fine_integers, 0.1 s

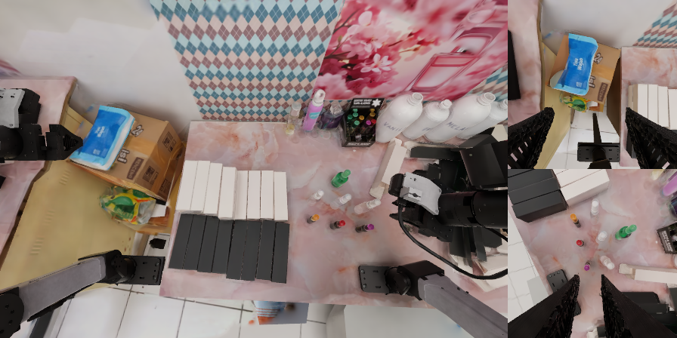R 160 -310 230, 14 34 -93, 92 -40 -1, 30. L 274 445 314, 49 1 -87, 1 -100 0, 94. Camera 67 -3 705, 36 3 -93, 3 -100 -2
16024,-31036,22981,-24258,-15830,-4519,2977,27380,44497,31397,-30363,-185,-7917,9400

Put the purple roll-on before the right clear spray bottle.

done
